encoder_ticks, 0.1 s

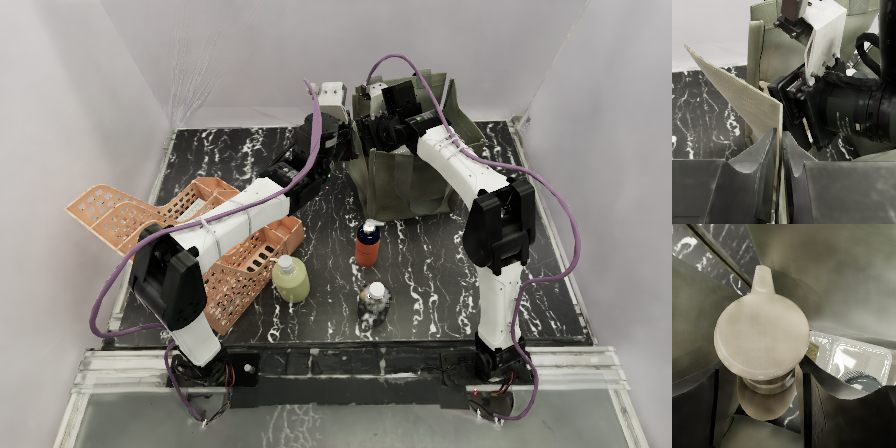R joints 22 122 113 -34 -6 -4, 515 -72 163, 63 38 -68, 50 -86 -1, 46. L joints -39 100 85 4 -18 -18, 444 -11 282, 92 -35 -18, -31 -92 23, 3. Camera -125 10 846, 51 2 -86, 0 -100 -2
2302,3438,3333,1666,1978,2002,46,1602,3186,3010,2094,1845,1845,3

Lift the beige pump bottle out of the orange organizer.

2297,3442,3321,1677,1979,1997,1,1603,3187,3011,2088,1849,1840,0
